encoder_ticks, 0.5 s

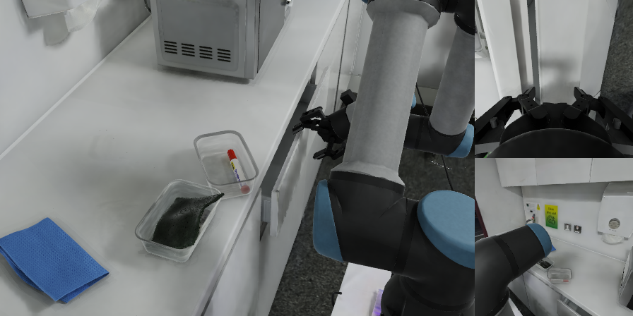R joints -265 -43 119 -166 -42 0, 355 -481 -88, 74 6 -67, -67 -5 -74, 85. Camera 79 621 786, 30 -71 -64, -92 -39 0
-972,1562,3398,163,1568,2048,85

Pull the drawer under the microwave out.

-942,1511,3396,192,1404,2087,85
